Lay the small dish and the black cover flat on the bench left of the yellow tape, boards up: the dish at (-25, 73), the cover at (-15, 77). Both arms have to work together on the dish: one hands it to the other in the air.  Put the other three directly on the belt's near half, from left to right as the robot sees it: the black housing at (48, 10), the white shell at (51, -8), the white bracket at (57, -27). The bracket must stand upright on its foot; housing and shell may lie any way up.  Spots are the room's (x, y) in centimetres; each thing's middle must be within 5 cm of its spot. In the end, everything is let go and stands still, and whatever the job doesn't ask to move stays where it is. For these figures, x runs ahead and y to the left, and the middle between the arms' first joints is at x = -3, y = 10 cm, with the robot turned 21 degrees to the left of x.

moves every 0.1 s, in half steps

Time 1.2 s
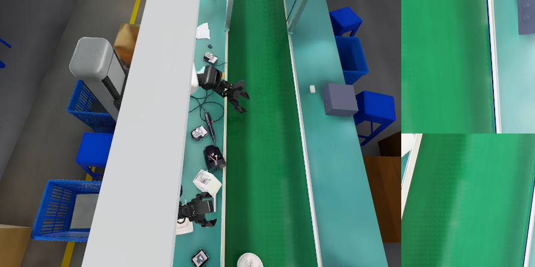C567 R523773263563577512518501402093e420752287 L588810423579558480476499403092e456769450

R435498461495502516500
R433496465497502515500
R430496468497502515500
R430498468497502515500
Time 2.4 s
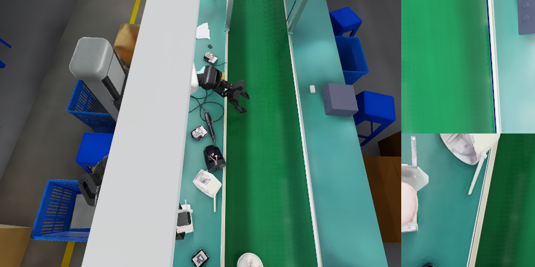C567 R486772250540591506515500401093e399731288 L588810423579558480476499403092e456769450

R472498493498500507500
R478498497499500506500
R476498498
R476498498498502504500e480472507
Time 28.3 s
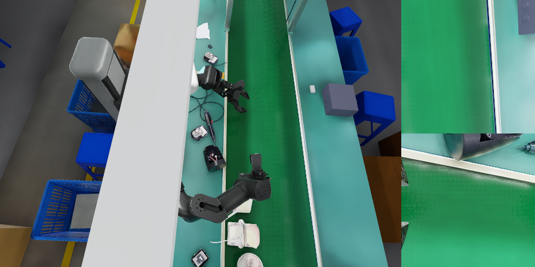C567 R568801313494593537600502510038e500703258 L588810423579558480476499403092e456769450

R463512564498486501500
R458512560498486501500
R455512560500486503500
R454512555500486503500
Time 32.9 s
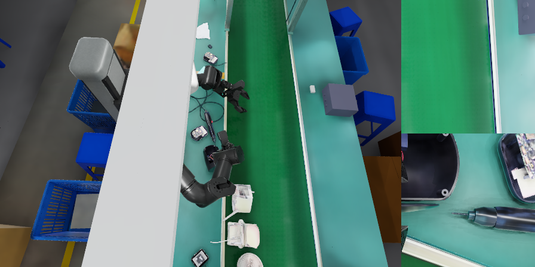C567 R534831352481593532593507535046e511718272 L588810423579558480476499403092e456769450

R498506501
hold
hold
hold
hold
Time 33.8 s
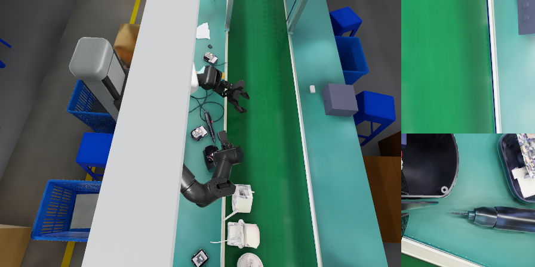C567 R534832353482593533593506535018e511719272 L588810423579558480476499403092e456769450

R500500500501500502483
R500500500500500500483
R502474499
R505448496500502500490
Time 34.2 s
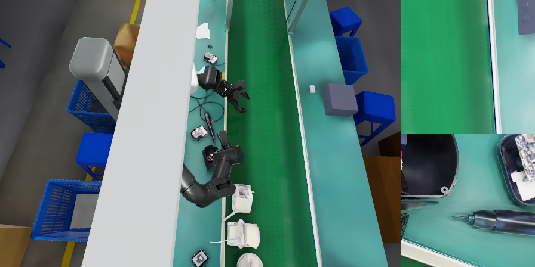C567 R533829352481593532593507535018e511717272 L588810423579558480476499403092e456769450

R534436492502508499490
R556438485502512499490
R567460476500514497490
R573478474500516497490
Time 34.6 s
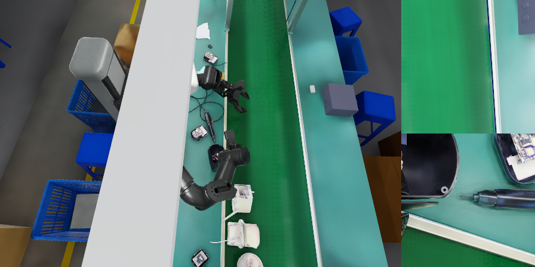C567 R543820348483593534596507527018e510713269 L588810423579558480476499403092e456769450

R572490473500516500490
R573492474500516497490
R573492474500516497490
R571492474502516499490
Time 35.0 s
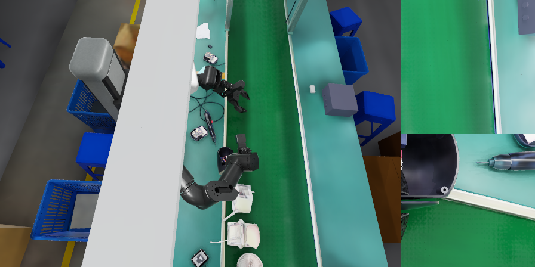C567 R557819342488593535599507515018e511712270 L588810423579558480476499403092e456769450

R571492474502516499490
R568492473502516499490
R569492475502516499490
R569494475500516500490
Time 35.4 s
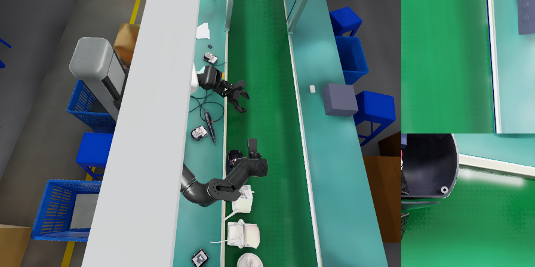C567 R570819336492593536600507504018e513713273 L588810423579558480476499403092e456769450

R569494475500516500490
R569492475502516499490
R566504475502514499490
R563514477502514499490
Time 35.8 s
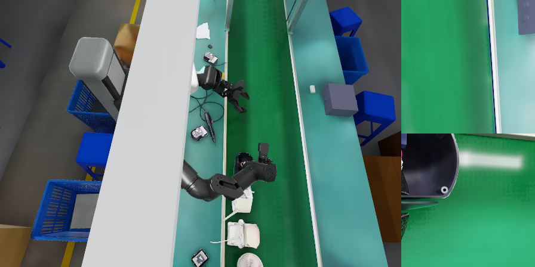C567 R583819331496593537600507493018e517715278 L588810423579558480476499403092e456769450

R537512486500510500490
R520520493
R514530499502502499490
R512534496
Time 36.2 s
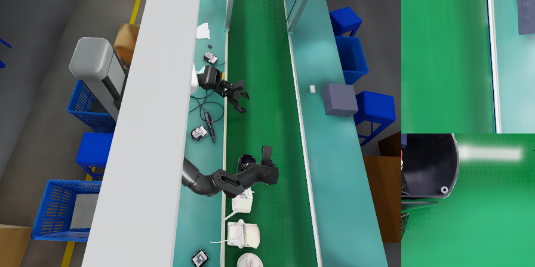C567 R587825329497593537599507489018e518719282 L588810423579558480476499403092e456769450

R510518497
R507512500
R504514502
R501516502
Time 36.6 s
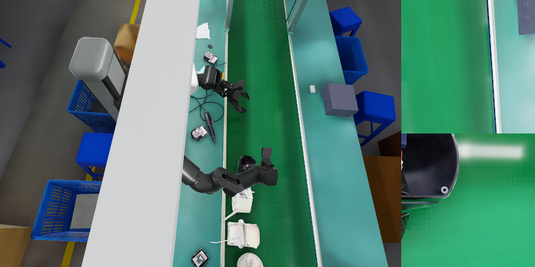C567 R588828328498593537599507489018e519722285 L588810423579558480476499403092e456769450

R502510503
R504508502
R504508502
R506508501
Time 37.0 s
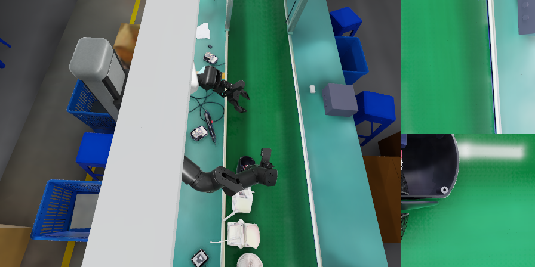C567 R588831328498593537599507489018e519723286 L588810423579558480476499403092e456769450

R506504501
R504504502
R504504502
R502502503
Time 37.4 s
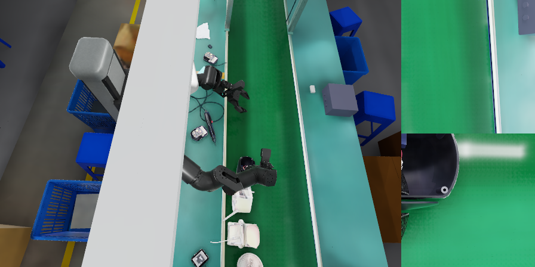C567 R588832328498593537599507489018e519724287 L588810423579558480476499403092e456769450

R504498502
R504496502
R504496502
R504496502
R504496502
R504498502
hold
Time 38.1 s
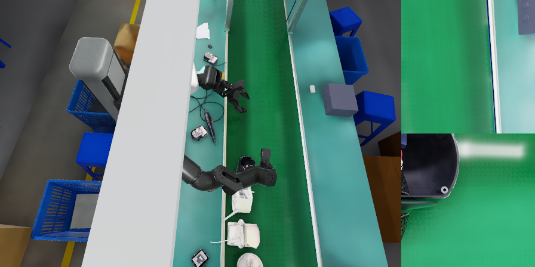C567 R588832329498593537599507489018e519724288 L588810423579558480476499403092e456769450

hold
hold
hold
R500498500500502500525 L486502495500504500500
R500498500500502500525 L471504492500508500500
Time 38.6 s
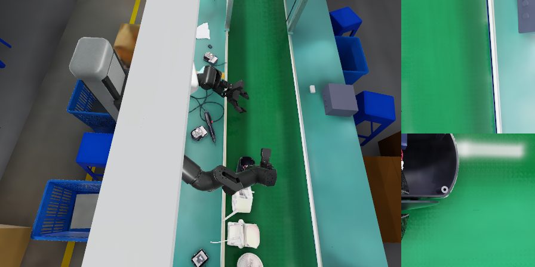C567 R588832329498593538599507489027e519724288 L586810422579558479475499403092e455769451

R502498499500500500522 L451510485501512502500
R500500497500500500508 L438512482501514502500e455476550
R499492496 L433512478501516502500e451472555
R500484493 L431514482503518500500
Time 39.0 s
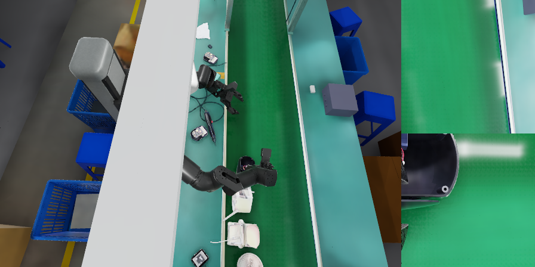C567 R588832329498593538599507489042e519724287 L577811419576559473467500406092e447765458

R500480490 L430514478500518500500
R500482490 L427516480500516503500
R500478490 L427514480501516504500
R499474488 L431512479501518502500
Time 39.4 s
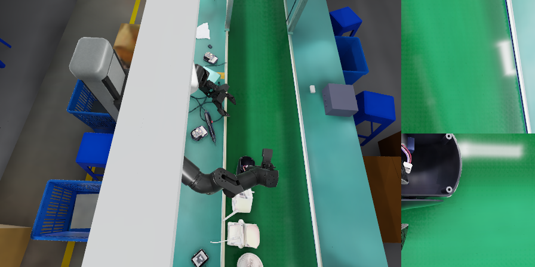C567 R589827327498593538599506489042e518721284 L563813415572559464456499410092e438759464

R500468487 L431512479501518502500
R499466486 L427516480501516502500
R501466484 L427514477501516502500
R501466484 L427516477501518502500
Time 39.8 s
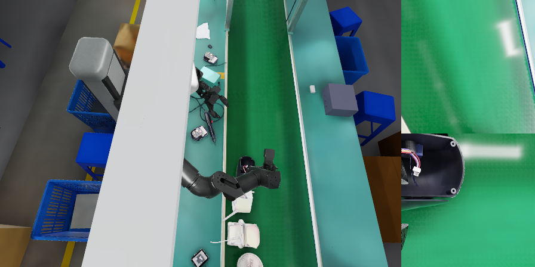C567 R589820324498593538599506489042e517717280 L548816410567559455444500417092e429751471

R499464483 L430512478501518502500
R499462483 L427514480500516503500
R499462483 L427512477500518503500
R501462484 L427514480501518502500
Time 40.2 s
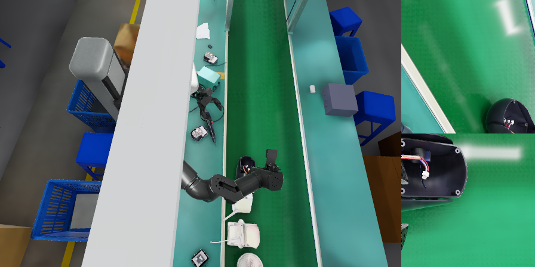C567 R589812321498593538599506489042e516712276 L534818406561560447434500425092e424744476

R501462484 L429514479501516502500
R501464484 L426518479501516504500
R501464484 L426516479500518503500
R501464484 L427514480501518502500
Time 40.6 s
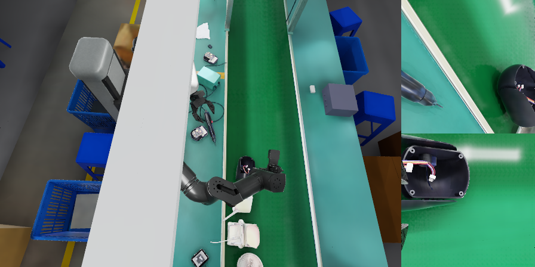C567 R589805318498593538599507489042e515709273 L521820402554560441426501433092e422737479

R499466486 L425516482502516503500
R499468486 L427514477501516502500
R500482493 L455510487500510503500
R501488494 L460510490500508503500
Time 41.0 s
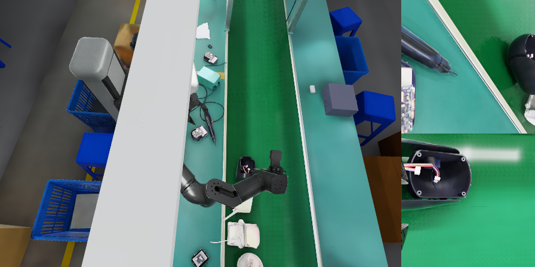C567 R589800316498593538599506489042e514706271 L510822399548561437420500440092e421733482

R499488496 L459508489500510500500
R500486493 L453510488501510502500
R499492496 L472506493501506502500
R499494498 L478504494501506502500
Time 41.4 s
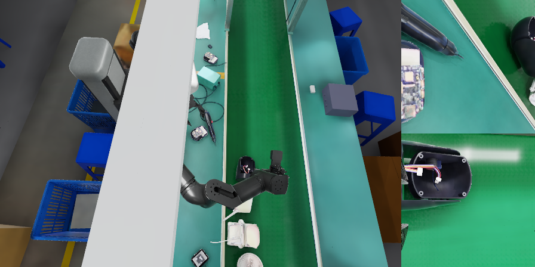C567 R589798315498593538599506489042e513705270 L503823397544561435417501444092e420731483

R499492498 L477504493500506500500
R499492496 L474504492498506501500
R499494496 L476504495
R499496498 L482504496501504502500
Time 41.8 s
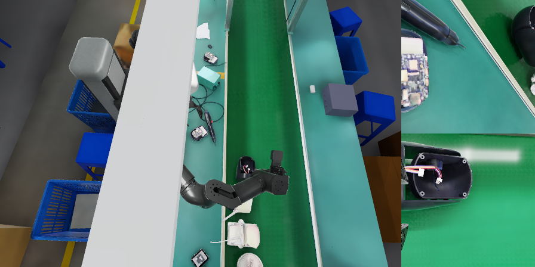C567 R589797314498593538599506489042e513704270 L500823396542561433415500447092e420730484

R499496498 L485504497
R499496498 L488502497500504500500
R499496498 L486502495
R499496498 L485504497
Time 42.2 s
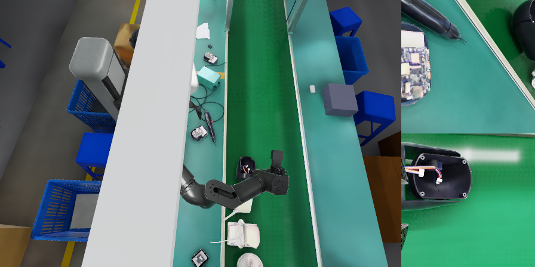C567 R589796314498593538599506489042e513704269 L497824395541561432414501449092e420730484

R499496498 L488502497
L494502499
hold
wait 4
L501508489500494500500
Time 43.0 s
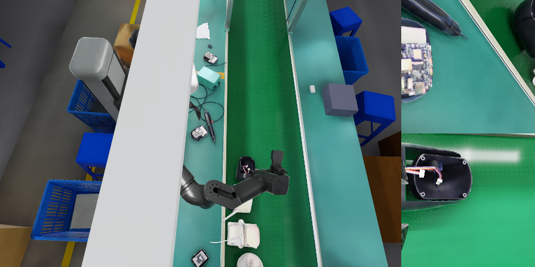C567 R589796314498593538599507489042e513704269 L496824395541561433414501448092e420730484

L505516481500488500500
L511526469498486501500
L518532464500486500500
L515522473500490500500
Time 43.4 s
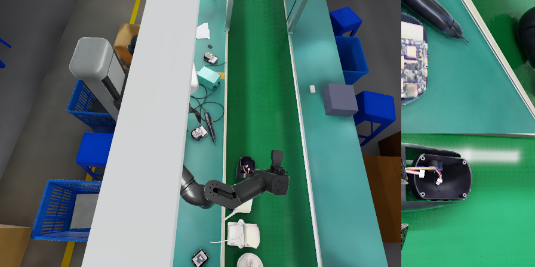C567 R589796314498593538599507489042e513704269 L499829389547561437419501441092e418736477

L513516477
L515518483
L515516483
L511514484
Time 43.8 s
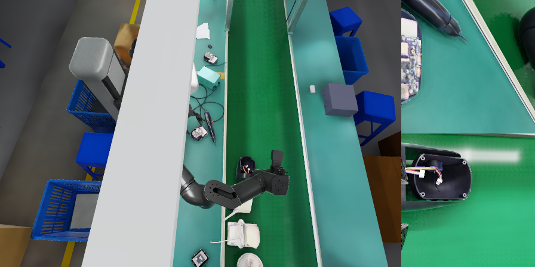C567 R589796314498593538599507489042e513704269 L501832386548561437420500440092e419740473

L510512487
L509510488
L505506494
L505506494
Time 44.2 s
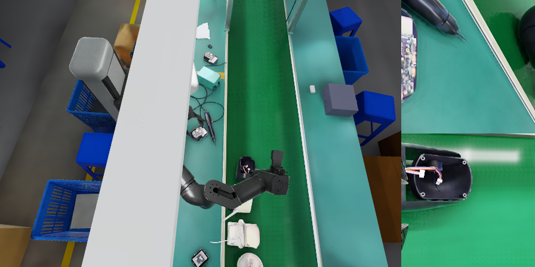C567 R589796314498593538599507489042e513704269 L503834384548561437420500440092e420743472

L507510492
L507508492
L504506495
L502504496
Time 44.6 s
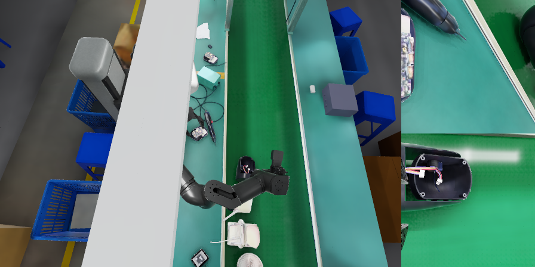C567 R589796314498593538599507489042e513704269 L503835383548561437420500440092e420744471

hold
hold
hold
hold
L500500500500500500460
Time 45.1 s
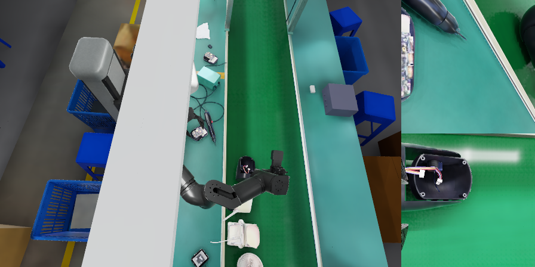C567 R589796314498593538599507489042e513704269 L504835383548561437420500440090e420744470

L500500500500500500460
L500500500500500500460
L500500500500500500460
L500500500500500500460
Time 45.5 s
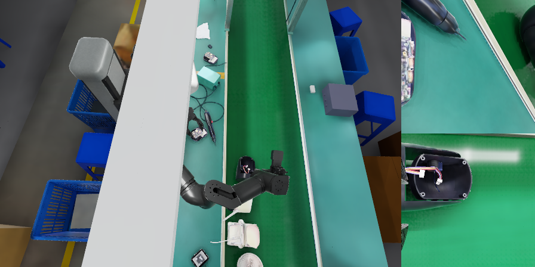C567 R589796314498593538599507489042e513704269 L504835383548561437420500440068e420744470

L500500500500500500460
L500500500500500500460
L514480499
L532458498
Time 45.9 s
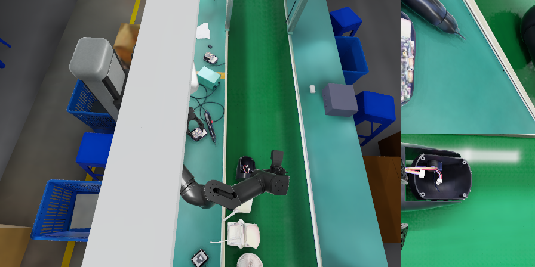C567 R589796314498593538599507489042e513704269 L504835383547562437420500440068e420744470

L551428511498498501490
L558412523497496502490
L546422543494494502490
L524444557494494505490
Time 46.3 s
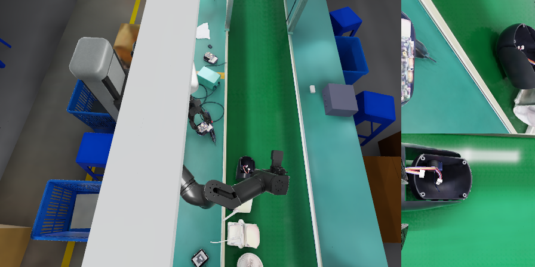C567 R589796314498593538599507489042e513704269 L513819388547561436422494438068e420741474

L505468569498494507490
L502470572496492505490
L499474571495492506490
L499476574495492506490
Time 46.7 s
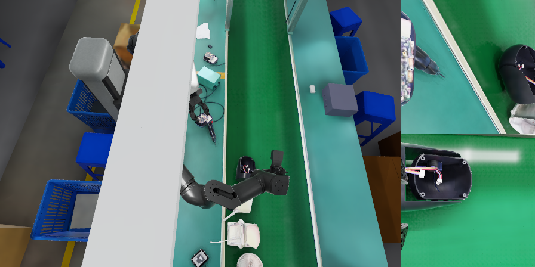C567 R589796314498593538599507489042e513704269 L513814399546561436426487434068e416733478

L499476574494492505490
L497476572495492506490
L499480574496492505490
L500478573496492505490
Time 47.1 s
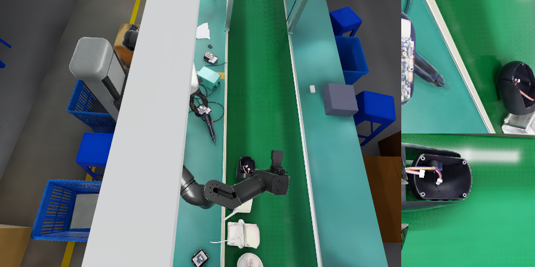C567 R589796314498593538599507489042e513704269 L512809414546560435430479431068e412724479

L497480575496490505490
L497480575496490505490
L497482575496490505490
L500480576495492504490
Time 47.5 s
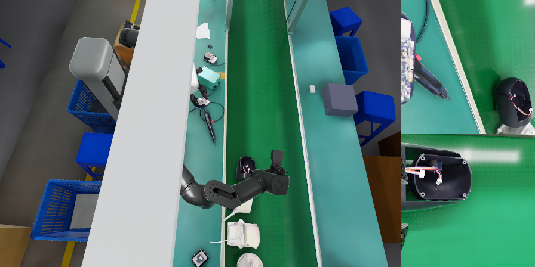C567 R589796314498593538599507489042e513704269 L511805426548559435435473428068e409718479

L497482575495492504490
L498484577498490504490
L497484575498490504490
L497484575498490504490
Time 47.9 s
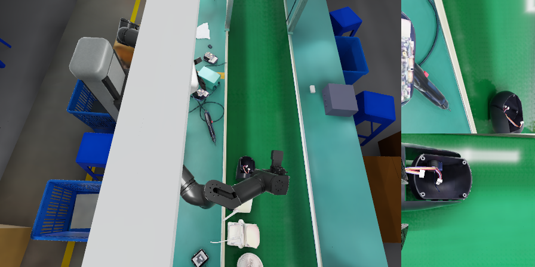C567 R589796314498593538599507489042e513704269 L510801442550558435442467426068e407714478

L497486575498488501490
L497486575498490501490
L496486576500490503490
L498488577500488503490
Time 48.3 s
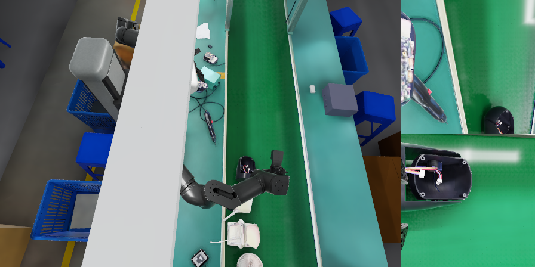C567 R589796314498593538599507489042e513704269 L509798457553557438448465422068e406712477

L494490575498488501490
L494490575498488501490
L498490577500488500490
L500492576502490499490
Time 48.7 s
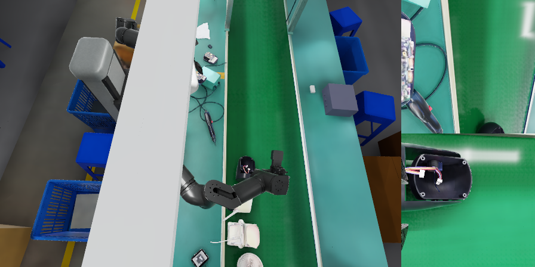C567 R589796314498593538599507489042e513704269 L508797469557557441454463419068e405711477

L499494574502488499490
L499494574503488498490
L500496576503488498490
L500496576503486498490
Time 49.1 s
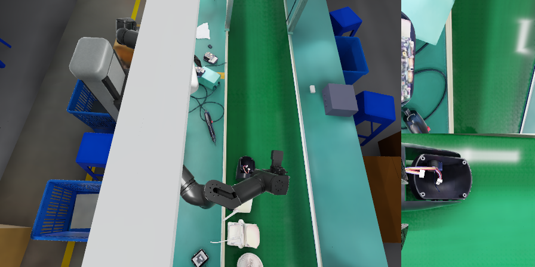C567 R589796314498593538599507489042e513704269 L506797486563558447462463415068e406713478

L502498574506486498490
L500500573508486497490
L500504573509486496490
L499506574511486494490
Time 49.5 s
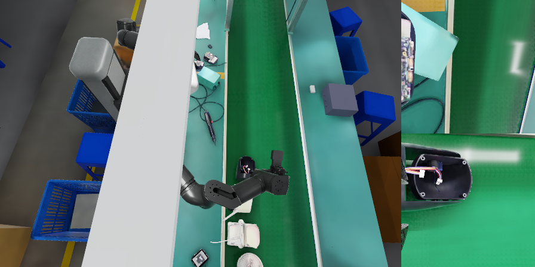C567 R589796314498593538599507489042e513704269 L506797498568559455469467411068e407715478

L499510574512486496490
L499512574514484495490
L499516571516484495490
L498520570518482494490
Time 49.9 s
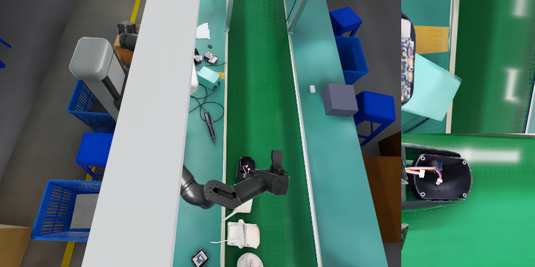C567 R589796314498593538599507489042e513704269 L505801515574561471480479404068e407719476

L500510540510490497490
L499514531510492497490
L502518539515490496490
L501520537513488497490
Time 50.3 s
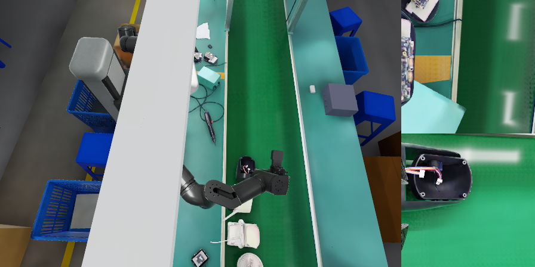C567 R589796314498593538599507489042e513704269 L504805523577562482487488402068e408723475

L503510520506494498490
L502506516506496498490
L502510519509494498490
L501510517509494498490
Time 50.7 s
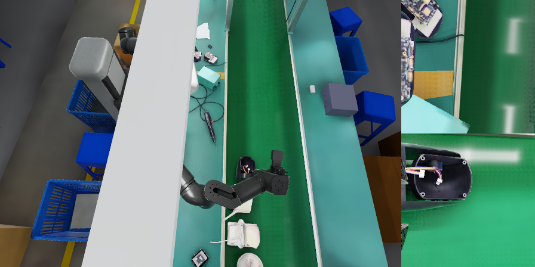C567 R589796314498593538599507489042e513704269 L504807527578562489491493401068e408725473

L501508514509496498490
L503506513506496498490
L501506512506496498490
L503506513506496498490
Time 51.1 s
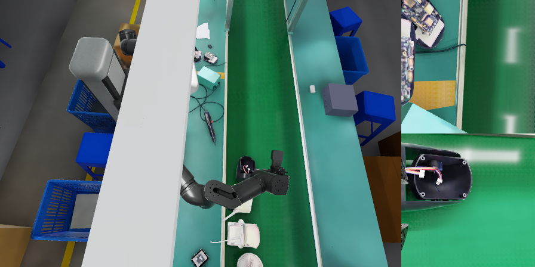C567 R589796314498593538599507489042e513704269 L504809530578562494494498400068e408726472

L503506513506496498490
L503502508
hold
hold
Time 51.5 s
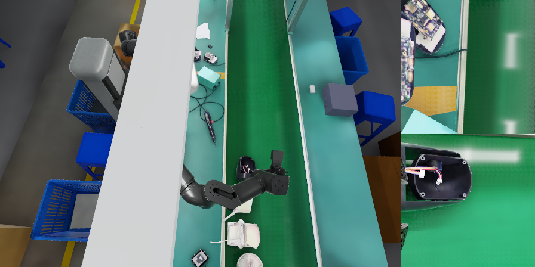C567 R589796314498593538599507489042e513704269 L503810531579562496496500400068e408727472

L503498500
L503498500
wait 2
L504510509500496500490
L508522517500492500490
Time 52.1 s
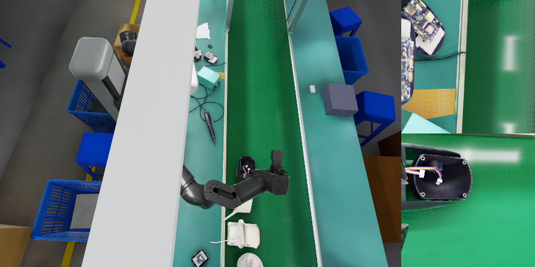C567 R589796314498593538599507489042e513704269 L504811532579561498498500400068e409729472

L510538523500488500490
L511550524500484500490
L510558520498486501490
L508558514498492501490
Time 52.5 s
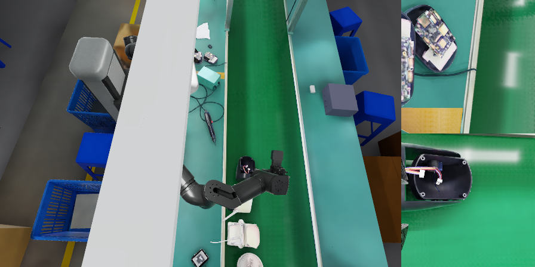C567 R589796314498593538599507489042e513704269 L506821537579562506507500400068e413735472

L506538508
L505530504500498500490
L502530503
L501530502
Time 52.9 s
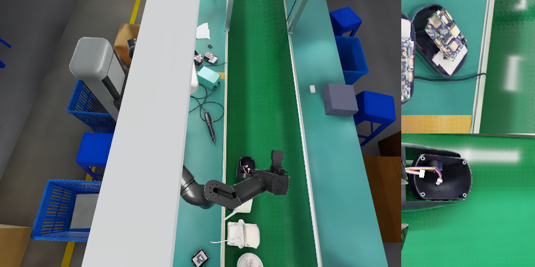C567 R589796314498593538599507489042e513704269 L506827537578562507509501400068e416739472

L503516500
L503512500
L503514500
L500518500
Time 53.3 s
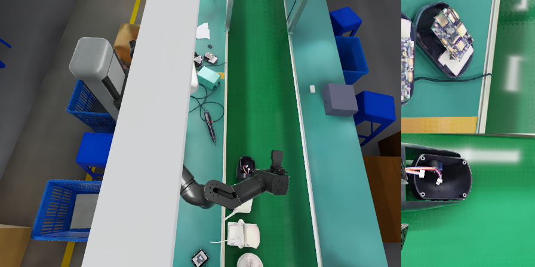C567 R589796314498593538599507489042e513704269 L506831538578562507509501400068e419742472

L503510500
L503508500
L503510500
L500508500
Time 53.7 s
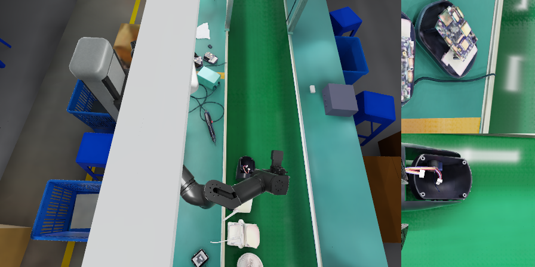C567 R589796314498593538599507489042e513704269 L506834537578562507509500400068e420743472

L501506502
L503506500
L503504500
hold
